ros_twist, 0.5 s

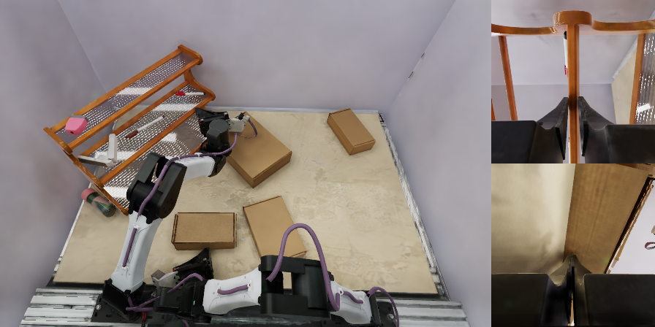R 156 124 16, 83 23 -52, 49 17 86, 0. L 604 172 158, 95 31 -1, -1 -1 -100, 11. Camera -89 -3 856, 56 1 -83, 3 -100 0

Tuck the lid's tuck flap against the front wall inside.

right_twist: {linear: {x: 0.000, y: 0.000, z: 0.000}, angular: {x: 0.00, y: 0.00, z: 0.00}}
right_gripper: {position: 0.000}
left_twist: {linear: {x: -0.001, y: 0.001, z: 0.000}, angular: {x: 0.00, y: 0.00, z: -0.01}}
left_gripper: {position: 0.000}
